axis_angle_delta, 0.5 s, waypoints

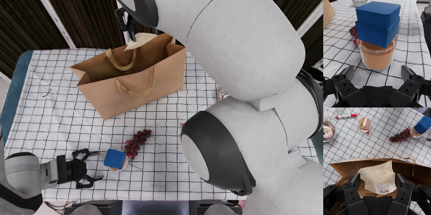R 573 22 381, -26 -9 -96, -45 89 4, 63. L 214 214 40, 23 -83 -50, -96 -27 -1, 85. Camera 131 -28 860, 37 -1 -93, -1 -100 0

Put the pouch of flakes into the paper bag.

right position: 0.3 -1.2 1.2; rotation: -0.73 -0.13 -0.67 4.4; gripper: 2.4
left rotation: 0.25 0.66 0.71 0.1; gripper: 8.5
